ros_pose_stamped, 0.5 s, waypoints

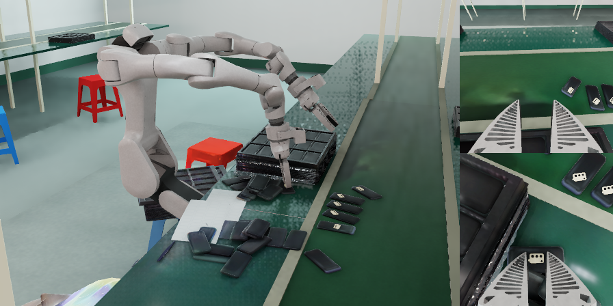R 551 94 26, 17 8 -98, 43 -90 0, 35. L 675 336 193, 71 -4 -70, -6 -100 0, 60. Camera 953 -1671 799, -32 88 -34, 94 34 0
right_pose: {position: {x: 0.5514, y: 0.0940, z: 0.0257}, orientation: {x: -0.971, y: -0.220, z: -0.094, w: 0.019}}
right_gripper: {position: 0.0352}
left_pose: {position: {x: 0.6745, y: 0.3363, z: 0.1935}, orientation: {x: 0.923, y: -0.028, z: 0.385, w: 0.010}}
left_gripper: {position: 0.0599}

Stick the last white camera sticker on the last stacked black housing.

right_pose: {position: {x: 0.5586, y: 0.0956, z: 0.0282}, orientation: {x: -0.970, y: -0.222, z: -0.093, w: 0.020}}
right_gripper: {position: 0.0241}
left_pose: {position: {x: 0.6746, y: 0.3364, z: 0.1936}, orientation: {x: 0.922, y: -0.028, z: 0.385, w: 0.010}}
left_gripper: {position: 0.0602}
